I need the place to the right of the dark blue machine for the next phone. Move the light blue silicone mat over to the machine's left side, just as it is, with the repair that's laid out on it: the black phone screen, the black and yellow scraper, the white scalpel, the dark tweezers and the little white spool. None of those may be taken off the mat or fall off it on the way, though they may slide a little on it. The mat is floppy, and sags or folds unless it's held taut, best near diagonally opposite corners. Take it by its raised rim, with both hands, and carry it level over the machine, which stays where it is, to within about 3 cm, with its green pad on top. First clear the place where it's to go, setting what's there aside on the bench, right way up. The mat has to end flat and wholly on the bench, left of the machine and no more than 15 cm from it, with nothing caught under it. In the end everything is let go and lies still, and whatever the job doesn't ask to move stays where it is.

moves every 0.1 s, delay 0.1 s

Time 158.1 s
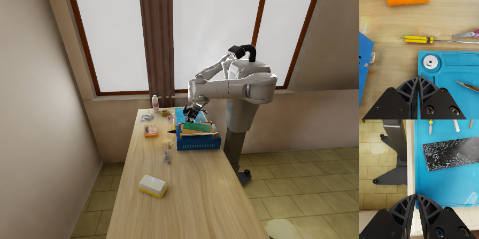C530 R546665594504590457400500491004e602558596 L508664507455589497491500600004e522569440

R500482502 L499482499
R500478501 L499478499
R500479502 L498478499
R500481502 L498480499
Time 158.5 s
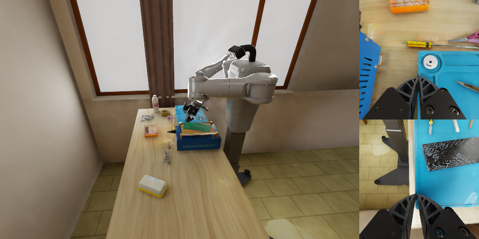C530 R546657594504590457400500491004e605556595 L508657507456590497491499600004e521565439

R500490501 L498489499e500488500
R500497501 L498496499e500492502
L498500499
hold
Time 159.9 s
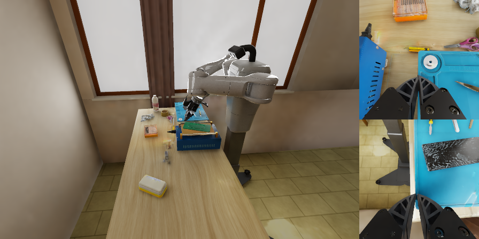C530 R546649594504590457400500491004e609555594 L508648507456590497491500600004e521558438

R497448492 L495446490
R494445483e512477492 L493443481
R490458465e506475493 L489456463
R488473452 L486471450
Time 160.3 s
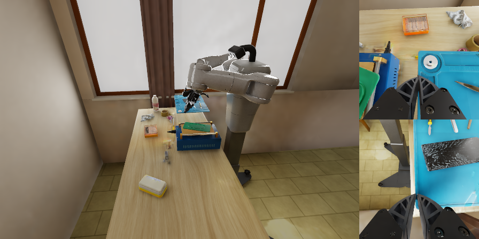C530 R544629589503590457400500492004e614550592 L506629501456590497491500600004e521548429

R487488442 L486487440
R486496441 L485495439
R487500439e487492503 L486499437
R487500439e482493506 L486499436
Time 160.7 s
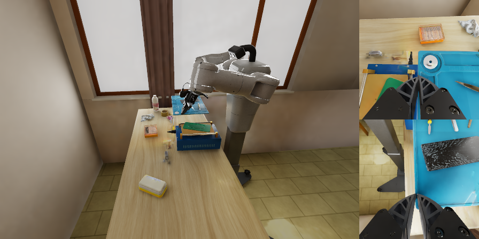C530 R539624567503591458400500493004e613547591 L501624479455589497492499600004e524543405

R490500438 L487499436
R491500438 L488499436e535497440
R493500437 L491499435e541499442
R494499436 L492498435
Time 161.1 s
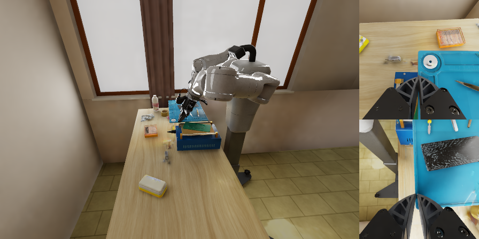C530 R534624542503591458400500493004e604548594 L496624455456590497493499600004e536543381

R497499436 L495499434
R500500436 L497499434
R503500435 L499499434
R505499435 L500498434
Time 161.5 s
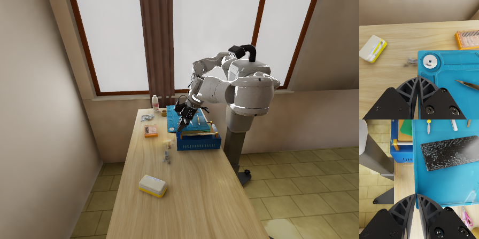C530 R533625517502591458400500493004e587558597 L496624430456590497494500600004e557547362

R508498435 L503497434500497502497
R510498435 L504497434500497502497
R513499435499497499497 L506497435500497501497
R515500436500497499497 L507498436501497501497
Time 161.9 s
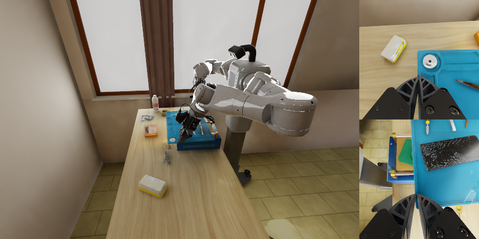C530 R535624492502590457400499493004e561568591 L498624404456590496493501600004e583557352

R516503437503499499497e418449447 L507497437501498502497
R516506435505499500497e418461432 L508497435501497502497
R516506434505498500497e426473421 L508497434500497501497e542504507
R517505432504498500497e438479415 L508497433499497501497e534494507
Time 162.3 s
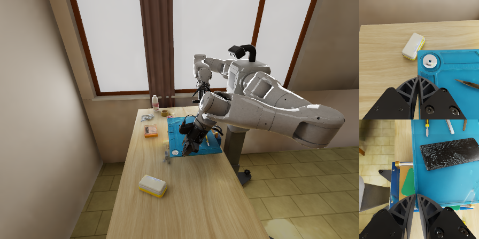C530 R538623468503590456400500494005e536557574 L502624380455589498493499600004e605566353

R519503435502497500497 L513502434
R517502439 L514502436
R517500439e483474425 L514502435
R517500439e493470425 L515503435
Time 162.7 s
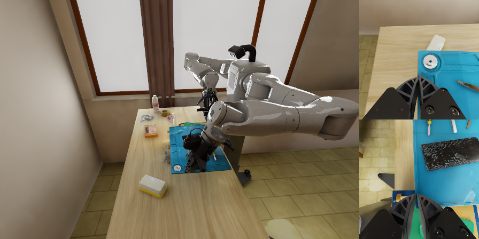C530 R543624442503590457400500493005e519551543 L505623355454589497492499600004e614561355

R514508442 L513507437
R514514442 L511511438
R513532455e505506443 L510530451e489483498
R511548467e506514453 L507546464e483485496
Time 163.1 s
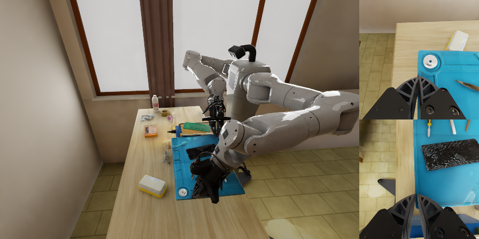C530 R547627418502590457400499492005e518547516 L510627331454589496491500600004e615557355

R509561488 L508560484
R508564497 L506564494
R507560503 L502557501
R507553504 L502551501
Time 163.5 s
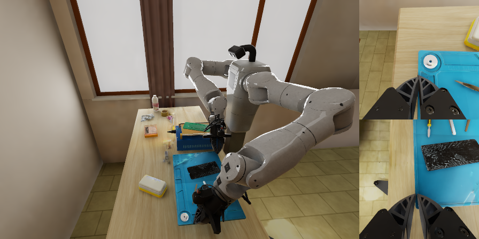C530 R549649411502590457400499492005e519556504 L511649324454589496491500600004e608555353

R505538503e501530497 L501536501
R506527503e501526501 L501525501
R505516502 L499514500
R504511502 L499509500
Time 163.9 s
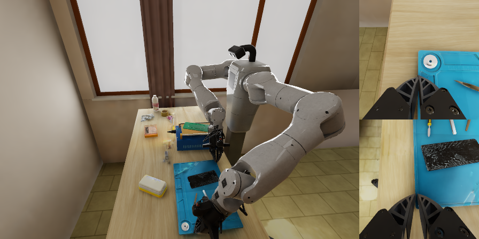C530 R549663412503590457400499491005e520567502 L512663324455589496491500600004e601557352

R504509502 L499507500
R504509502e501512502 L499507500
R504506501e500511503 L499504500
R504503501
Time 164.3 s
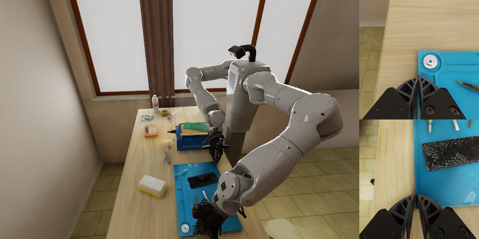C530 R549666412503590458400499491005e520570502 L512666324455589496491500600004e600558352

R504501501
R504501501
R504501501
R504501501
R504501501
R503500501
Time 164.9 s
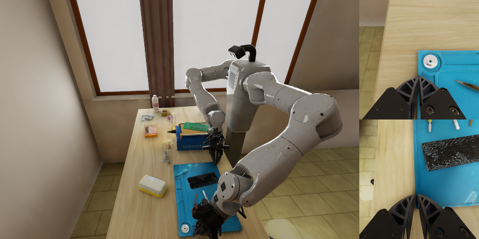C530 R549666412503591458400499492005e520571503 L512666324455589496491500600004e599558352

R503500501
R503500501
R503500501
R503500501
R502500501
R502500501
R502500501
R502500501
R502500501
R502500501
R502500501500499499520 L500500500500500500521
R502500501500499499520 L500500500500500500521
R500500501500500500515 L500500500501500500515
R495500499 L501501503
